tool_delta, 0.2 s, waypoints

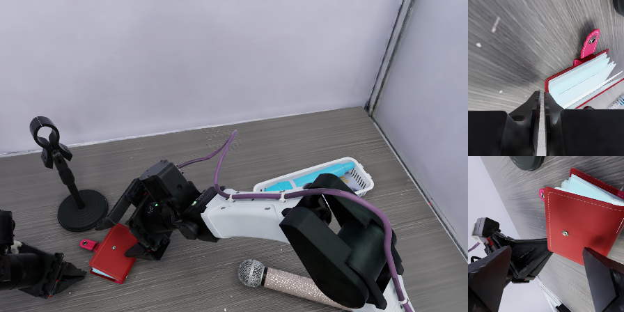R -224 667 401, -75 61 26, 57 79 -23, 76. L -305 714 347, 19 85 48, 31 -52 80, 6. Camera 741, 0 73 68, 100 -1 0

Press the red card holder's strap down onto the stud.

R505490496503501499501 L513520489473499500520
